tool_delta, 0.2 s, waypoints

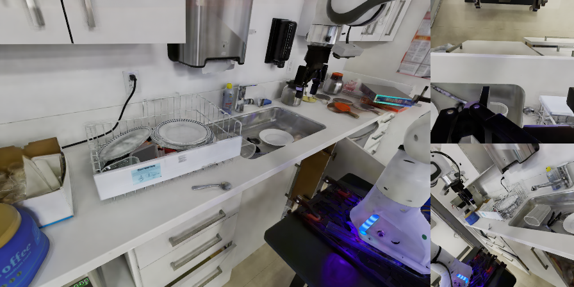R 336 223 713, 0 100 -5, -79 -3 -61, 84. Camera 564, 4 52 85, 100 -7 0

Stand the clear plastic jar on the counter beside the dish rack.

R455491518501493484500
